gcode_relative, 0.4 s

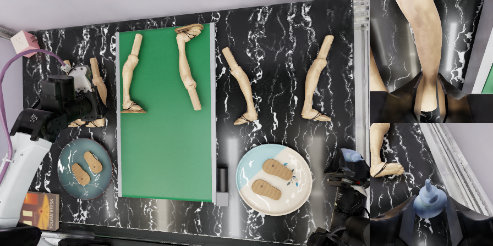R 359 -494 57, 93 -27 -26, -28 -96 -1, 43. L 497 221 32, 32 2 -95, 3 -100 -1, 21. Camera 453 -198 705, -1 20 -98, -1 -98 -20

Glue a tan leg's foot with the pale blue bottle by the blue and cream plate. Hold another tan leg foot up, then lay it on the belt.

T1 G91 G1 X-14.5 Y45.5 Z50.3 A-14.5 B3.2 C3.5 S0.0
T2 G91 G1 X-28.5 Y-26.6 Z55.0 A-7.9 B7.6 C9.2 S0.0
